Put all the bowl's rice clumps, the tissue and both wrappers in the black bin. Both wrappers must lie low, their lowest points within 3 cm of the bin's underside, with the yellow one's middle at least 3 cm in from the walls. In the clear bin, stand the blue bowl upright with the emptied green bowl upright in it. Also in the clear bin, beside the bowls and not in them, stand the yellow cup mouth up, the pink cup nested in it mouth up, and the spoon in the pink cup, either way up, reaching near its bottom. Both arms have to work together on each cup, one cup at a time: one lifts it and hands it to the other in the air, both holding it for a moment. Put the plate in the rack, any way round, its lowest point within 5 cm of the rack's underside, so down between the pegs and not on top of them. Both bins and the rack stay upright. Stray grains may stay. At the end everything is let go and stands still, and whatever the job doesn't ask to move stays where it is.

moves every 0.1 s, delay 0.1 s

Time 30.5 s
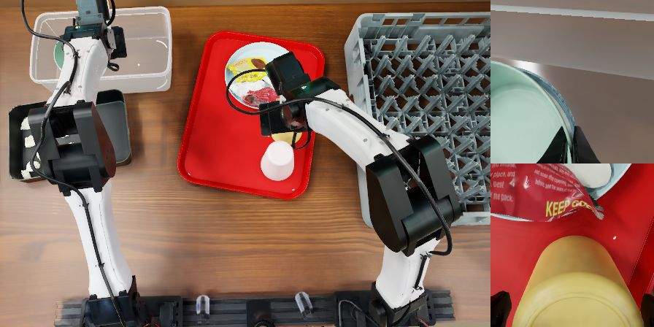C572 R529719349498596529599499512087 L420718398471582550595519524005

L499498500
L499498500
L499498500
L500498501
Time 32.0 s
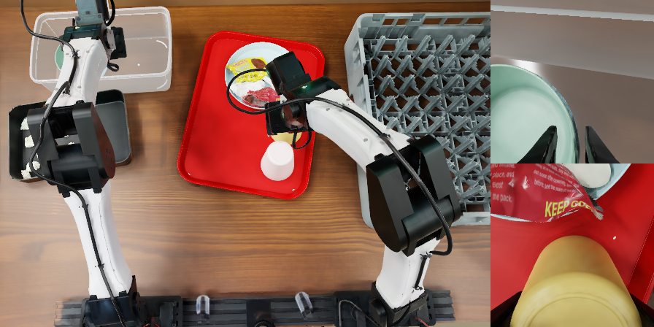C572 R529719349497596529599499512065 L420717398471581551595519524020

R493444513508500505490 L500435506509501499500
R491428513509500517490 L504426492508502486511
R489418512510500529490 L508428480509504474511
R491434502504499537490 L518441472508505463515
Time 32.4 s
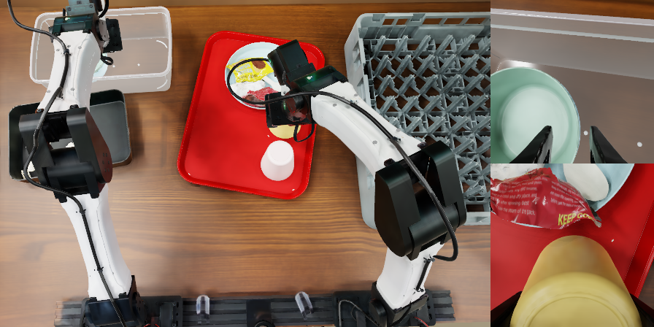C572 R528705351487594532599510511065 L422700395480581555597509522030

R487453493499497541490 L529461468505506457510
R477466492497495544490 L550482468502508453515
R470473489495494546490 L564491469501510450511
R463482492493494547490 L571489470502510449515
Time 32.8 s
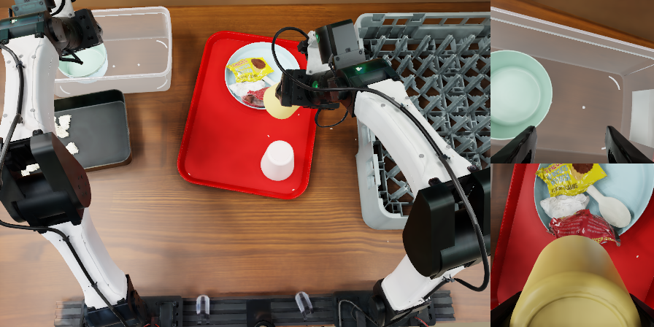C572 R526694354451580535587548512065 L430688384516578561593467518051

R461489493490495547490 L571481470504510449511
R459489493489495547490 L570476467503510449515
R460492493487494547490 L569475465501510448511
R465498490483493543490 L567478464499511449515
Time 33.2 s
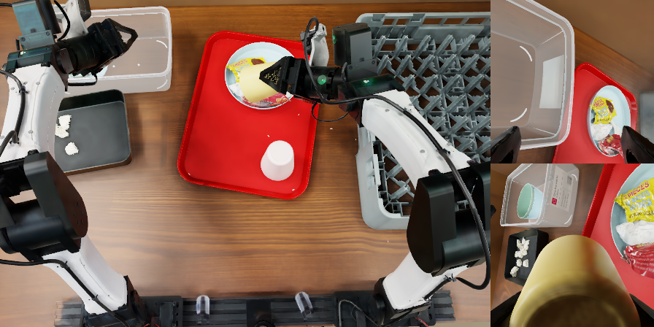C572 R516687358422550537559578520064 L447682377549558566573431506069

R470503488479493539490 L565481462496511449510
R474505487478493534490 L561495465491512453511
R477507489477493530490 L555509468485512457507
R480510490477493523490 L545525475481511463508
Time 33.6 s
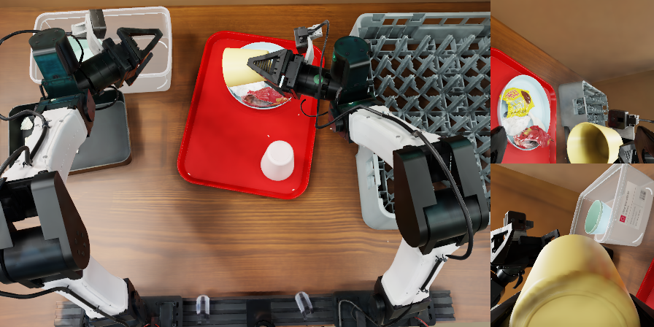C572 R507681361406508533517596525064 L466672368575515565532406485087

R482512491478494518490 L537536482478509467506
R488513492481495510490 L533546491476507475500
R492515492484497505490 L531550496475505482500
R495513493489498502490 L521537500481503489500
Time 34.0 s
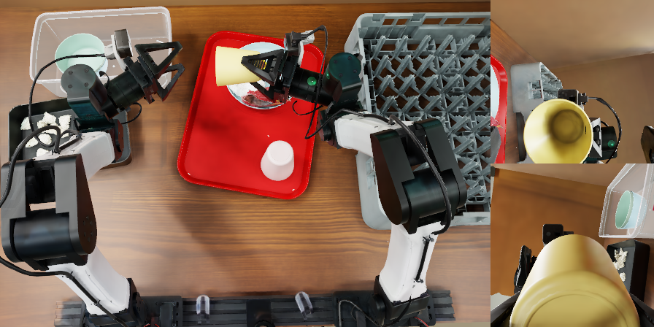C572 R504681360404498529502599513064 L476676363581499558508401488093

R496511493493498501490 L510525503487501494500
R495511494494498500490 L502521506490499497500
R495511494495498500490 L501521506493499498500
R495511494496498500490 L501521506493499499500
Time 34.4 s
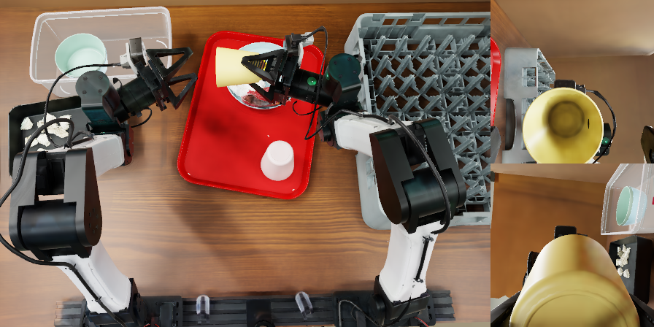C572 R504682360404498529501600509064 L480679362583499555501400496093

R495511494496498500490 L501521506494499499500
R496509495497498500490 L501516504495499499500
R498506497 L501509503497499500500
R500502499 L501503501
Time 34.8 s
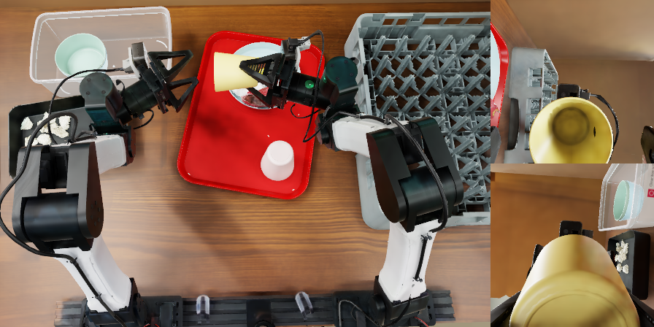C572 R503684359404499527501600506064 L480684363583501556500400501093

hold
hold
hold
L511501497500503500500
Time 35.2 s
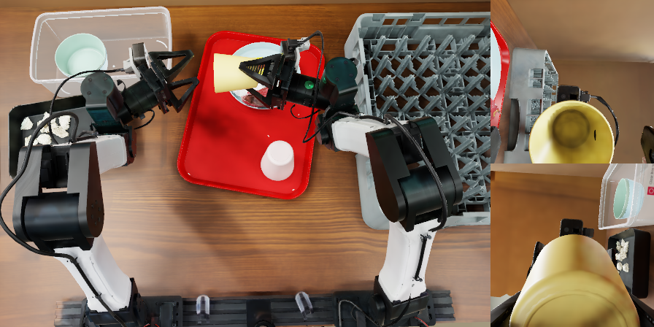C572 R503684359404499527501600506064 L480684363582501557500400501093

L522500494500506500500
L530500490500508500500
L530500489501508500500
L522499492501506500500
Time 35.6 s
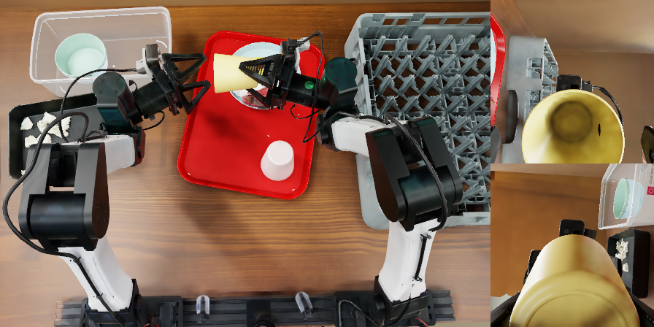C572 R503685359404499527501600505064 L489684360586501550500400502093

L515500494501504500500
L510500501499503501500
L508500506498503501500
L505497507
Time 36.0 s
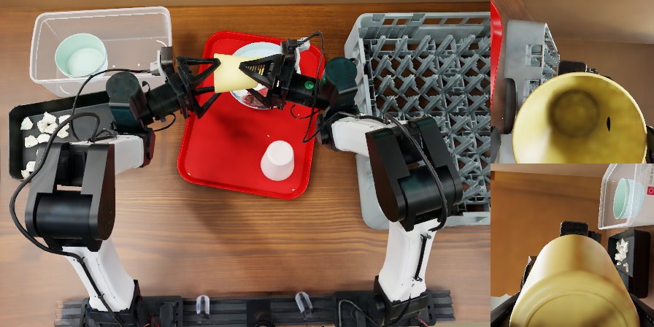C572 R503685359404499527501600505064 L493686359588504547501400506093

L503493506503502501500
L501493504503501501500
L501493503503501500500
L501493503504501500500
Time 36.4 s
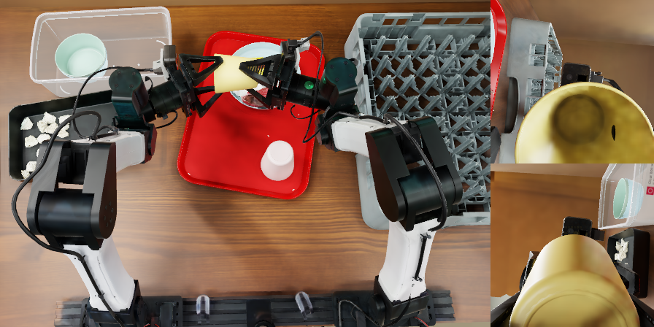C572 R503685359404499527501600505064 L494686360588504546501400507093

L501493503504501500500
L501494502503501500500
L500496500
L500497500
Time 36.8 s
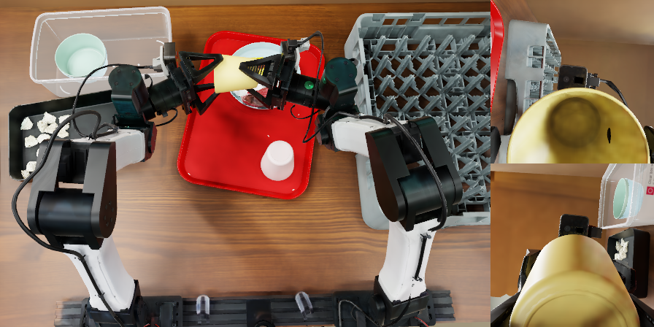C572 R503685359404499527501600505064 L494685361588504546501400505093

L500498499
hold
hold
hold
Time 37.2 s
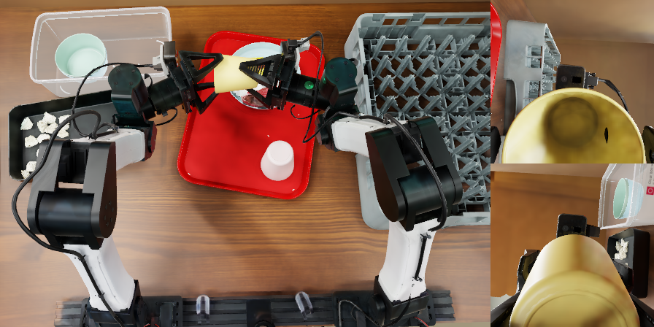C572 R503685359404499527501600505064 L494684361589503546501400504093

hold
hold
L500500500500500500460
L500500500500500500460
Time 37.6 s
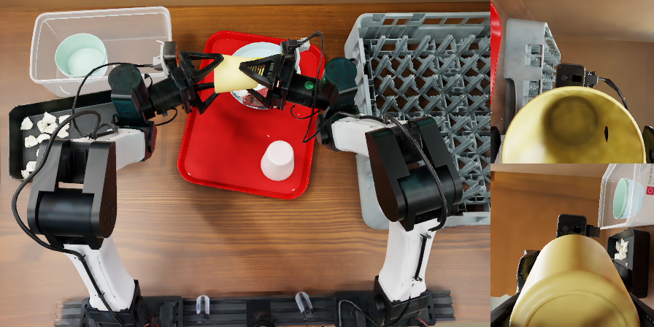C572 R503685359404499527501600505064 L494684361589503546501400504076

L500501500500500500460
L500501500500500500460
L500501500500500500460
hold
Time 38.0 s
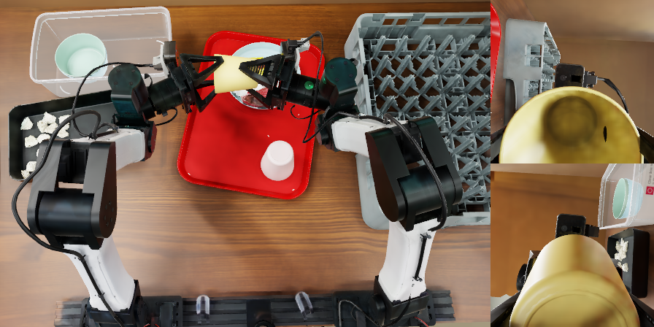C572 R503685359404499527501600506064 L494684361589503546501400503076

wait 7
R500499500500500500522
R500499500500500500522
R500499500500500500518
L500498500
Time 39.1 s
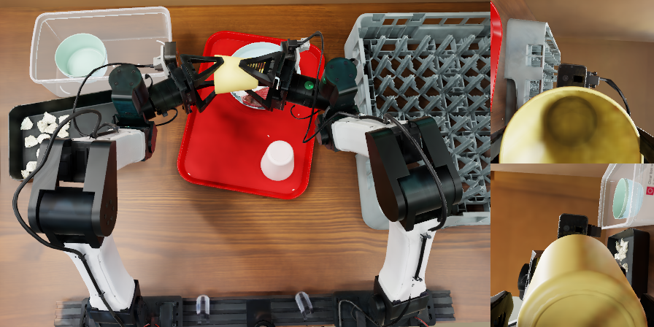C572 R503685359404499527501600506085 L494685361589503545501400504076

L500497500
L499497500
R514490495502500500500 L499497500
R528482489504500500500 L500497500
R534484480505500492500 L495482505505500504490
R535487474506500485500 L490466511510500508490
